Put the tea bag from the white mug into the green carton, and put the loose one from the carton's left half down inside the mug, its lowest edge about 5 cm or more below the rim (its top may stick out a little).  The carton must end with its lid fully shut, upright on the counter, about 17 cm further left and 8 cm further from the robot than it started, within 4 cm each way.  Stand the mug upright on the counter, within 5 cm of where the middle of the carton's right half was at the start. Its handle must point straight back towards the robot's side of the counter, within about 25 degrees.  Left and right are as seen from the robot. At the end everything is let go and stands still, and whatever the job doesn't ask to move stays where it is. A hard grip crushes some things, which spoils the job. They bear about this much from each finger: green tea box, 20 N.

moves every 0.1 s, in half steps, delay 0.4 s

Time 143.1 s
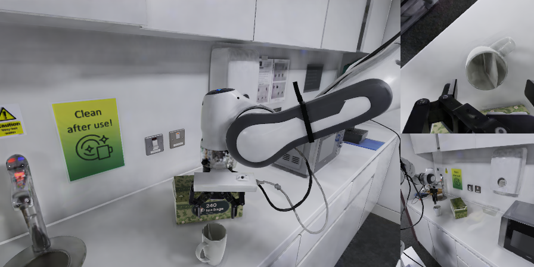C518 R513599367500600499400500501088e624505331

R496500501
hold
hold
hold
hold
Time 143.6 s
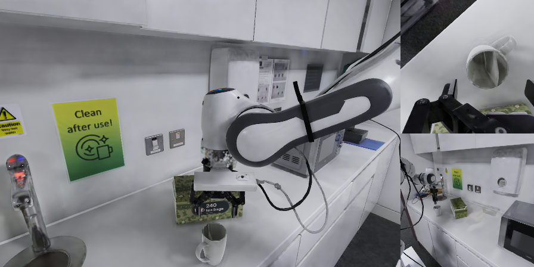C518 R513599368500600500400500502088e624506331

R494532503500506500500
R492556503500512500500
R490562504500512500500
R490570504502510502500
R488566504503506504500
R492560503503504506500
R495550505505504505500
R495542505505502505500
R497530505505502505500
R497526505505500505500
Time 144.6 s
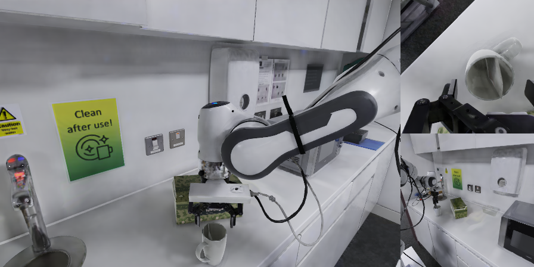C518 R513608367502600498400502507088e621507333

R497526507505500505500
R497528507505500505500
R497532507505500503500
R497532505505500503500
R495526505505500505500
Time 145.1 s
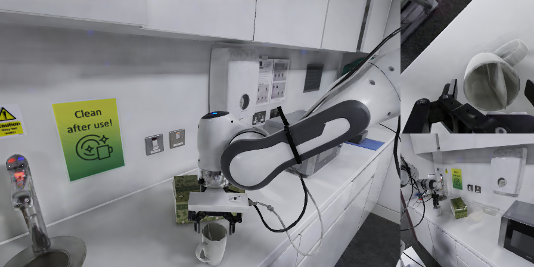C518 R512613367502600497400502508088e619508333

R495520507507500505500
R497514507507500505460
R497510507507500505460
R497510507507500505460
R497510507507500505460
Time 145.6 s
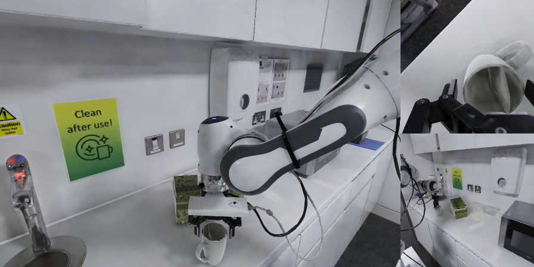C518 R512616367502600497400502508088e618509334

R501510506505500503460
R503510504504500501460
R503510504504500501460
R503510504
R503510504
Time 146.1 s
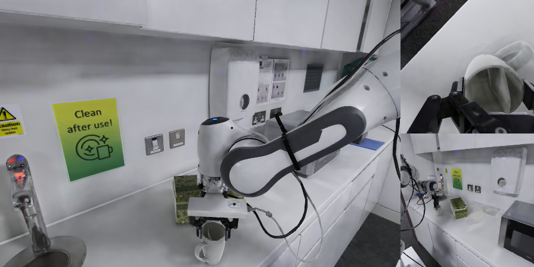C518 R512616367501600498400501508071e618509334

R503510504
R503510504
R503510504
R503510504
R503510504
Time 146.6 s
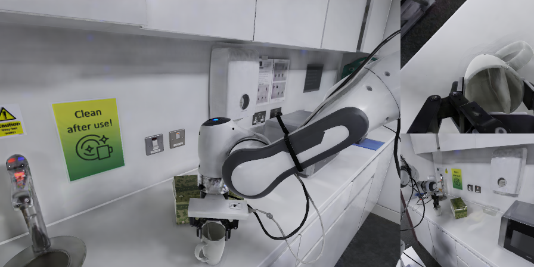C518 R512616367500600500400500508071e619508334

R503510504
R503510504
R503510504
R503510504
R503510504
R503510504
R503510504
R503510504
R503510504
R503510504
R523484515500492500490
R542458524500486500490
R569458538500474500490
R588458545498466500490
R596458543498462500490
R597462539496462501490
R596464533496460503490
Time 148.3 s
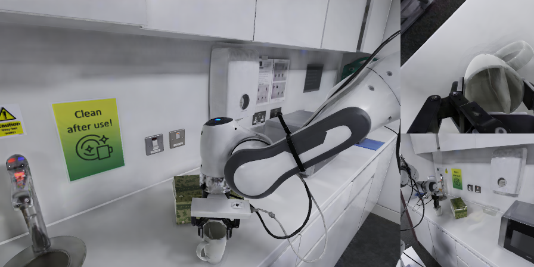C518 R514616369500600500400500506071e620508333

R590466528495460505490
R590468528495460505490
R590468528495460505490
R588468529495460505490
R586466529495460505490
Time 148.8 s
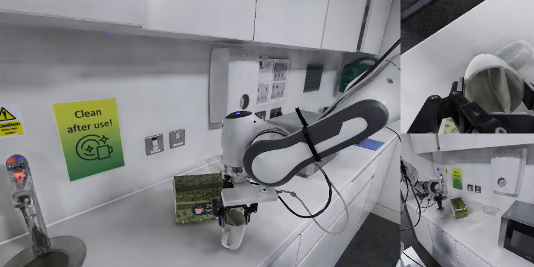C518 R530614379502600502401503484071e629504331

R586466531495458507490
R580466530495460507490
R573468539495458507490
R568468548495458507490
R554470546495462507490
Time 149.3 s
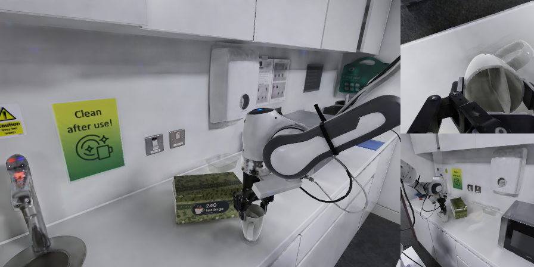C518 R546614387503600502408504462071e638501328

R542472558495460507490
R531472568495458507490
R521472566495462507490
R512474577495460505490
R504474587495458505490
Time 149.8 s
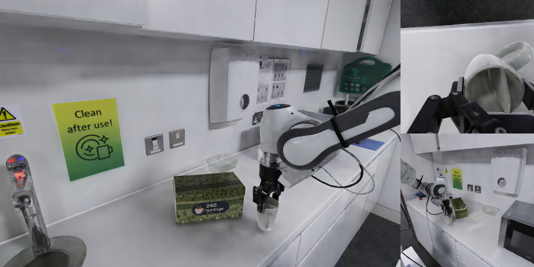C518 R560613397503600502419503441071e644500327

R496478588495460505490
R495480594494460503490
R495480598494458503490
R494480592494462503490
R495480596492460503490
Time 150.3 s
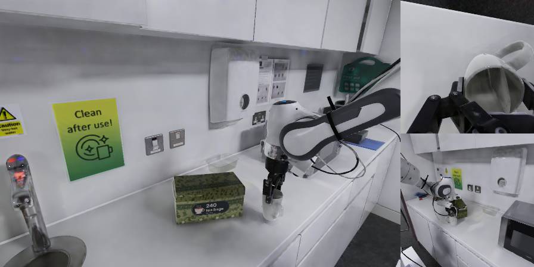C518 R567612409502600502435502424071e644500329

R497478598492458503490
R496478590492462503490
R498478591492460501490
R497478585490462502490
R496478580490464502490
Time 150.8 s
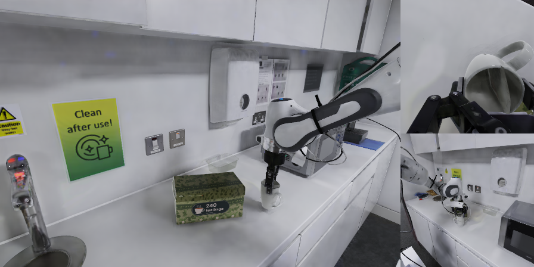C518 R570613425501600503454503411071e639502336

R492478562490472502490
R489486548490476504490
R486494537490480504490
R487496530490484504490
R487492522490488504490
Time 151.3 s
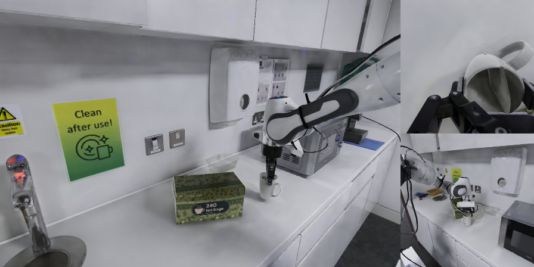C518 R573613440502600504474504403071e634505344

R484492517491492506490
R483492511491494506490
R483494507493494505490
R485494506493494505490
R485500506493496505490
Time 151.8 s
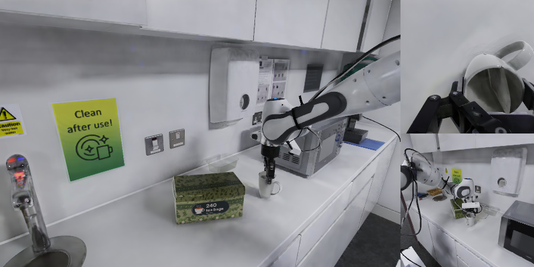C518 R574616446503600503483503402071e631508348

R485506506493496505490
R485508506493496505490
R485506506493496505490
R485506506493496505490
R485506506493496505490
R485506506493496505490
R485506506493496505490
R485506504493496505490
R486506502494498503490
R488506500
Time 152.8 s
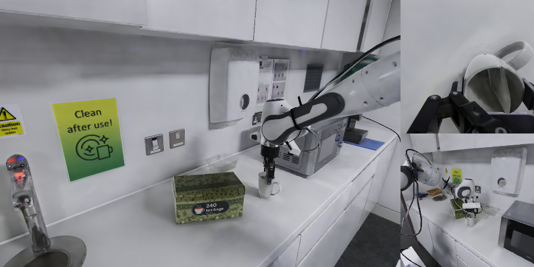C518 R574617446502600503484503401071e630508349

R489506498
R491506497
R493506495
R495506495
R495506495
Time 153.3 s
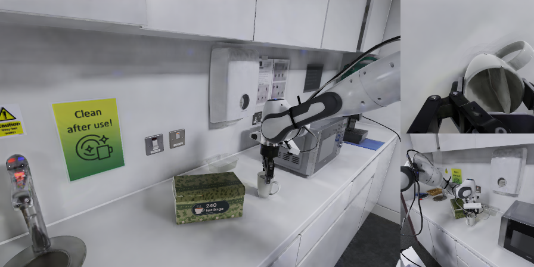C518 R573617447500600502485501401071e630509350

R495506495
R495506495
R495506495
R495506495
R495506495
